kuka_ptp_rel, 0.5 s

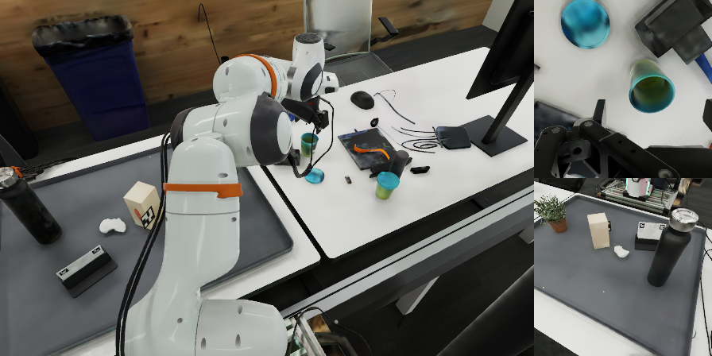R joints -26 45 -23 -75 17 127 17, 572 -541 153, 8 -14 -99, 93 36 2, 88. Camera -203 -9 892, 61 -30 -73, -44 -90 0

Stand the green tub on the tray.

PTP_REL {A1 0.08, A2 1.12, A3 -0.43, A4 1.99, A5 0.35, A6 -0.68, A7 1.88}
